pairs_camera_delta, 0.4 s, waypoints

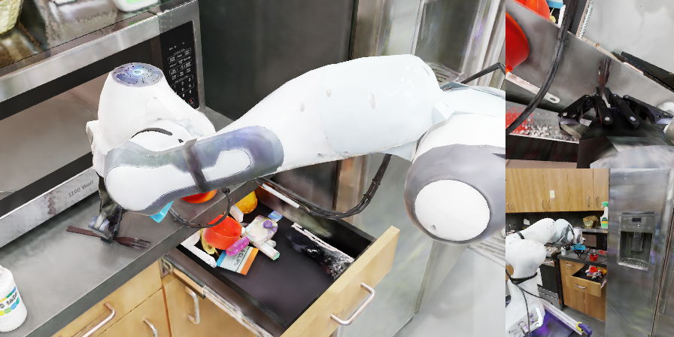R -252 114 986, -27 71 65, -28 59 -76, 19. Camera 720, 0 -78 -63

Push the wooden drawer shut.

position x=+6 y=-5 z=+7 rotation rx=+0.5 ry=+0.3 rz=-1.1 grip=+3
